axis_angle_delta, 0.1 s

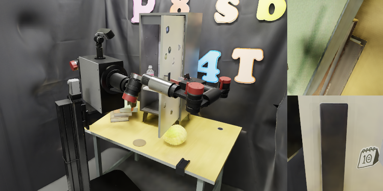R 325 -342 556, -15 99 7, 99 15 0, 69. L 395 294 142, 17 40 -90, -9 -90 -42, 70. Camera -550 -1216 902, 55 76 -34, 81 -59 0

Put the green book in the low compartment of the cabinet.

right position: 0.0 0.0 0.0; gripper: 7.0
left position: -0.3 -0.3 -1.2; rotation: 0.98 -0.15 -0.13 12.1
